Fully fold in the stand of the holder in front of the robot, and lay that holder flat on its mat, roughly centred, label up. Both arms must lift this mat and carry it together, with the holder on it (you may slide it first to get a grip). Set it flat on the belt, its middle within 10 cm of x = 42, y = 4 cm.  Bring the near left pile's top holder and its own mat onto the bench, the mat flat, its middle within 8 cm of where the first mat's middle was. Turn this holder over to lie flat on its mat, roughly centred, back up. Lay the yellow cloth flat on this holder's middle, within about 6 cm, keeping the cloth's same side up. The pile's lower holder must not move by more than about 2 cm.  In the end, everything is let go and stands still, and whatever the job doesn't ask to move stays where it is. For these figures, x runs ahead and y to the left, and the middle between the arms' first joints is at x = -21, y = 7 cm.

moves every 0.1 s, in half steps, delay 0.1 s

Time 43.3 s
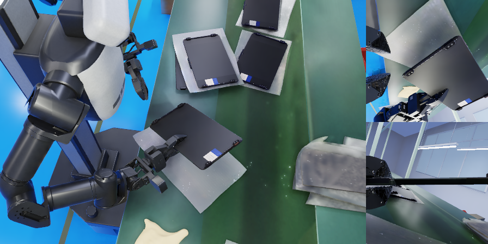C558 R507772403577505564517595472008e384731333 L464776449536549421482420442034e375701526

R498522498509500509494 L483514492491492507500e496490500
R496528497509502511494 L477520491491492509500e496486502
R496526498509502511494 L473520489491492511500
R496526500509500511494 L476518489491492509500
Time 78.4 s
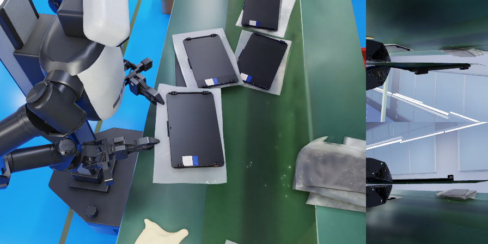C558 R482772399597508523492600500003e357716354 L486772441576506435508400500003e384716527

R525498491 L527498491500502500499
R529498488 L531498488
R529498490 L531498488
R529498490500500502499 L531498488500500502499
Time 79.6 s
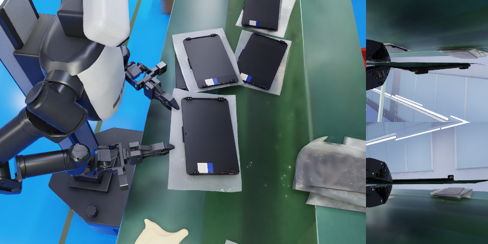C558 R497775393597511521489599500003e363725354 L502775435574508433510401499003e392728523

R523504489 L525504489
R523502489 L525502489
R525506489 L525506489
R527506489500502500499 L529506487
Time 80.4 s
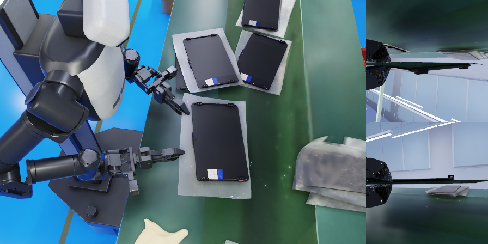C558 R506777389597512520487599501003e369730353 L511777431573509432512401499003e399735520

R523502489 L523504487
R527506487 L525506487
R529506487 L528506485
R529504487498502500499e515516508 L528506485498502502499
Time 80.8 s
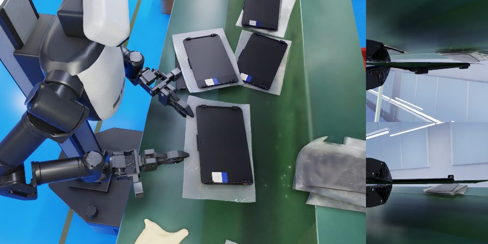C558 R511779386597513519487599501003e372733353 L517779429572510432513401499003e404739518

R527504487e515516508 L528506485
R527504487 L529504487
R525504487500502500499 L523504487
R525506489 L523504487
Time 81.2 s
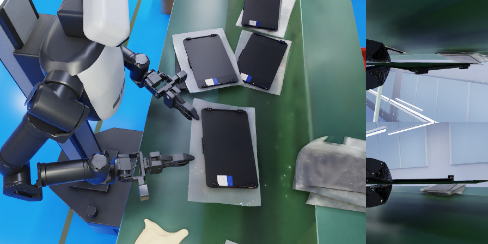C558 R515780384597513518486599500003e375736354 L521780427572510431513401499003e408742516

R525506489500502502499 L525506487500502502499
R527506487 L529506487
R529504487 L528504485
R529506487 L528506485
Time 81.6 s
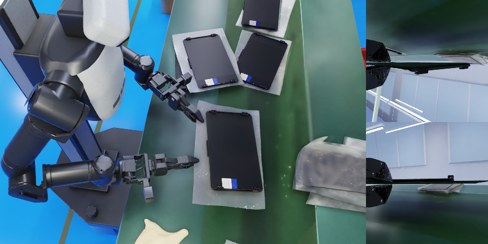C558 R520782382597514518485599501003e378738354 L526782425571511431514401499003e412744514

R529506487500502502499 L529506487498502502499
R523504489 L523504489
R523504491 L523504489
R525508491 L525508489
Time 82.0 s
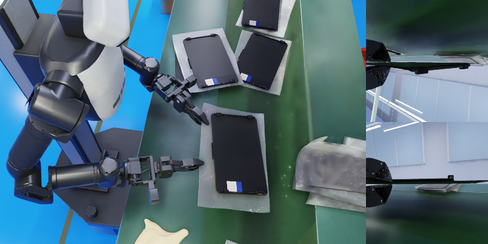C558 R525783380597516517484599501003e383741353 L531783422571512430515401499003e418747512

R529508490 L527508489500500502499e534508498
R529508490500500502499 L529508488e534508500
R529508490 L527508489
R529508490 L527508489500502502499
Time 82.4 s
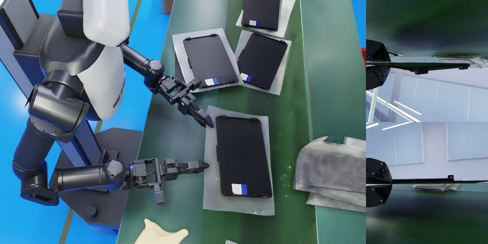C558 R529785379597517517483599501003e387742353 L536785421571513430516401499003e423748511

R529508490500502502499 L529508490
R529508492 L529510490
R529510492 L527510491498500502499
R530510494500500502499 L527510493
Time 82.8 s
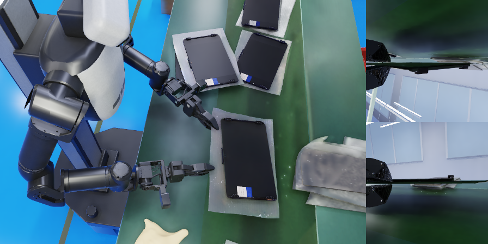C558 R534788377597518516482598501003e391745353 L541788420570514430518402498003e428750510

R530510494 L527510493500500502499
R526506495 L523508493
R524508495502500502499 L521508493500502502499e531500502
R524508495e523504489 L521508493e531500504
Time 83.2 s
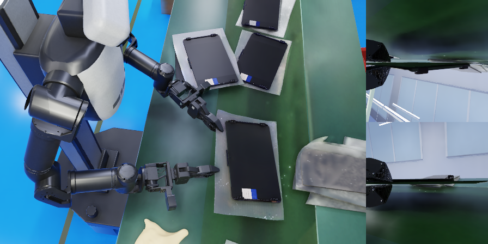C558 R539790376597520517480598502003e396746353 L546790419570515430520402498003e433751508

R522506495500500502499 L522508495500500502499
R520504498 L517506494
R518506498 L516506496
R518506498 L516506496
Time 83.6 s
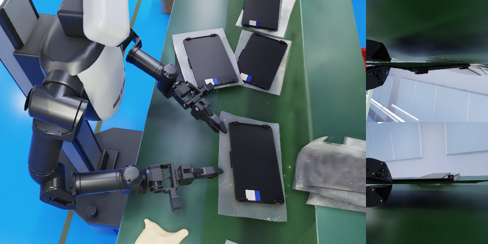C558 R543792376596521517479598501003e400747352 L549792418570516430521402498003e437751508

R516504498500500502499 L516504496500500502499
R516502496 L513502494e521498504
R514502496 L511502495e521498506
R512502499 L510504497
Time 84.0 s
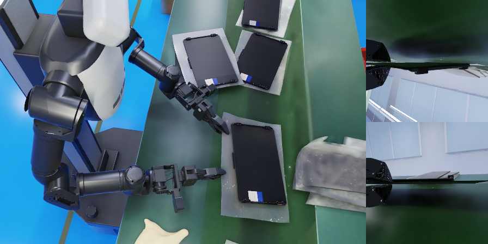C558 R545793375596522517478597501003e402748352 L551793418570517430522402498003e439751507

R508500499 L506502497
R506502499 L504502498
R504504500 L504504498
R506506499e509498491 L504506498
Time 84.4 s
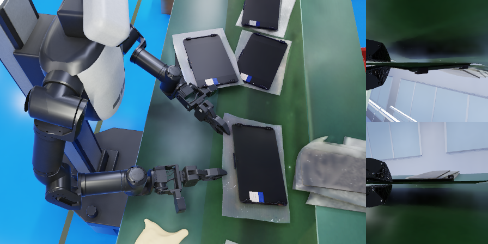C558 R546794375596522517477597501003e403748352 L552794418569517430522402498003e441751507

R506506499e511498489 L504506498
R506506499 L506506497
R506506499 L506506497
R506506499 L504506498
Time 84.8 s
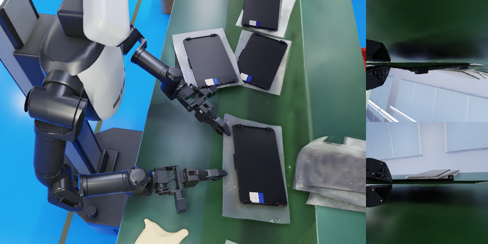C558 R546796375596522517477597501003e405748351 L553796418569517430522402498003e442751507

R506506499 L504506498
R506506497 L503506496498502500499e515498504
R504502498 L503504496e515496506
hold
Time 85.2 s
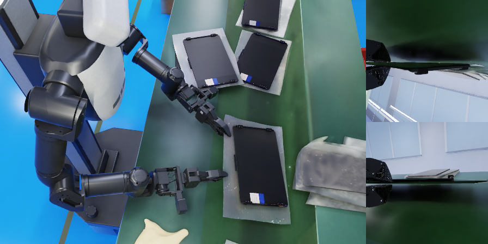C558 R547797375596522517478597501003e405748351 L553797417569517430522402499003e444750507

hold
hold
hold
R504498502502502514515 L504502502504494514517
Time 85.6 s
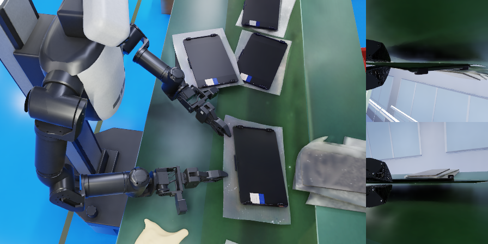C558 R547797375596522517478597501003e406748351 L554797417569517429522402499003e444750507

R506498501501504526515 L506504501505490528517
R508492501501504526525 L508500501504488532528
R510496499503504526518 L510498501506488532520
R512498499501504528524 L514500500506488530528
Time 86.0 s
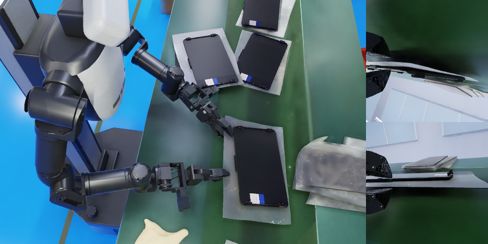C558 R548798375590541515459591503027e407749351 L555800418568536436543410495029e442751504

R516496498501504526517 L516502496506490530520
R518496500501502526524 L518506496508490531527
R518502500501502528517 L522504497508490529519e536500482
R522502499499504526524 L524504495508490529527e546496482
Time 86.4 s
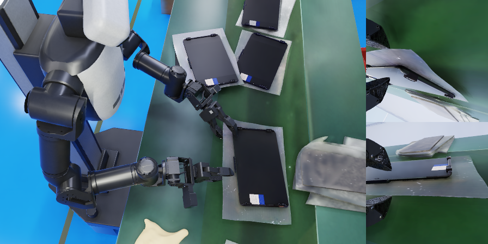C558 R551800374579561512438579505056e415749352 L559803418561557445565425495061e446752498

R524504501499504526517 L521508493510492529520
R525510503501502528523e566498496 L517506490510492529521
R526514501501502528516e572494493 L511510493510492531513
R520516498497502527514 L500506496509494523508e545490491
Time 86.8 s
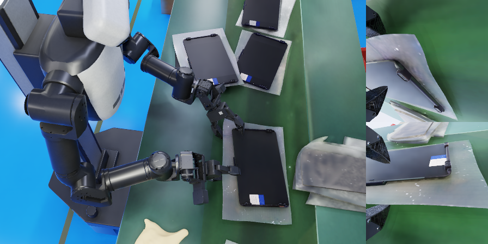C558 R554802375566574512425566506078e425750353 L561805418551572453579439494083e453751495

R512518499497502529508 L490502497506496515500e533490508
R496514502500502520500 L476504501505502507500
R488506501501500508500 L472500499
R480508502501500506500e496496482 L472502501
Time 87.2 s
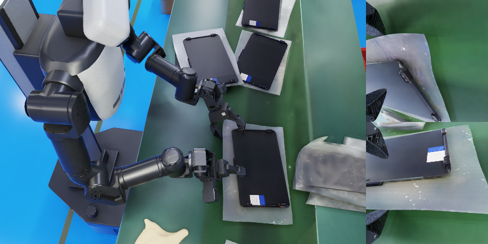C558 R555804375556582510417556507086e433749353 L558805418547576455583445494085e457750495

R474506501e489496479 L470504502
R470502502 L468502502e491500525
R466506504 L470502502e493498527
R466482502 L472474501
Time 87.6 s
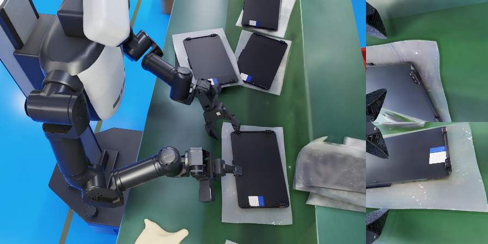C558 R550804375556582511417555507086e430748350 L553805419547576456583445493085e454750498

R468450502 L472444499
R474432501 L474428499
R472434499 L474428499
R472436499 L472430499
